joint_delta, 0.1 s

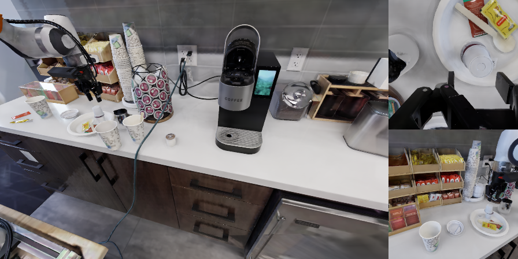R joints -11 20 24 -114 -13 133 21, 591 120 140, 0 -2 -100, 2 100 -2, 55. Camera 57 -590 495, 75 26 -61, 31 -95 -3

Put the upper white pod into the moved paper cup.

R497500502504517496479501
